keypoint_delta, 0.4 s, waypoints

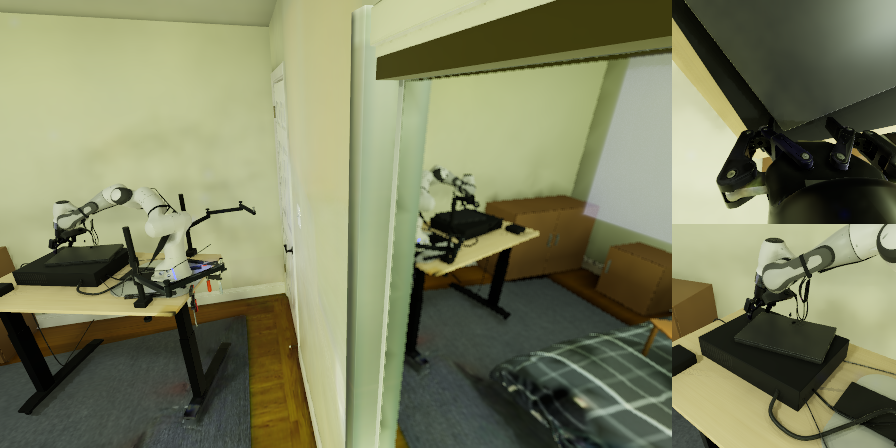R -1763 909 1838, -28 96 -1, -25 -9 -96, 84. Camera 999, 0 37 93, 100 0 0

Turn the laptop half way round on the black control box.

R500500497501501504500500495
